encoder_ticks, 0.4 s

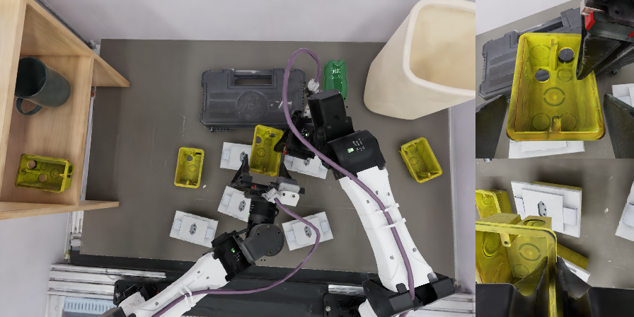R joints 20 122 118 -60 -19 37, 426 -58 171, 26 46 -85, -13 -85 -51, 6. L joints -56 104 65 27 -49 7, 380 -21 195, 98 -11 -15, -15 -95 -27, 88. Camera 314 -1 861, 11 6 -99, 4 -100 -6
2280,3432,3392,1370,1831,2474,6,1408,3230,2785,2352,1494,2124,88

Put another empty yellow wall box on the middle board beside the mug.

2280,3419,3373,1392,1843,2480,0,1406,3228,2784,2350,1495,2124,88
